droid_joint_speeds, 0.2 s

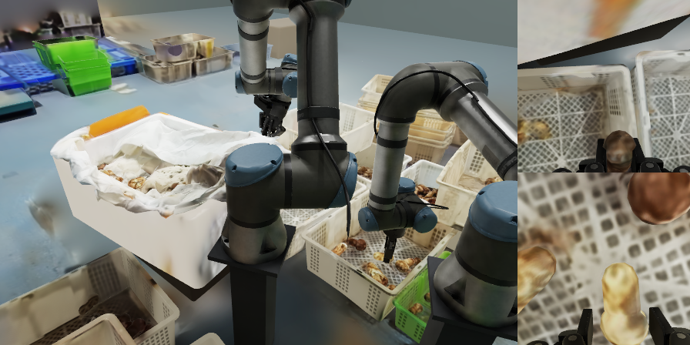R joints -61 -164 -111 4 89 -58, 480 -118 41, 1 0 -100, 100 -5 1, 50. L joints -69 -122 -108 -40 107 -126, 564 389 394, -10 31 -95, 56 80 20, 22. Camera -580 16 979, 81 28 -52, 33 -94 0

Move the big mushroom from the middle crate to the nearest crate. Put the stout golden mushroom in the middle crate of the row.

[-0.01, 0.01, 0.00, 0.00, 0.01, -0.01, 0.44, -0.30, -0.62, 0.14, 0.39, 0.28, -0.33, 0.75]
